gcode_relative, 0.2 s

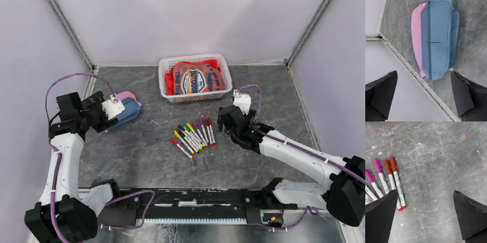R 285 -172 141, 79 -11 -61, -13 -99 1, 81. L 307 352 204, 74 -23 -64, -66 -44 -61, 80. Camera -114 18 863, 49 2 -87, 0 -100 -2

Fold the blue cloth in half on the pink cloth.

T2 G91 G1 X-0.2 Y-0.1 Z-1.9 A0.2 B0.3 C0.1 S80.6
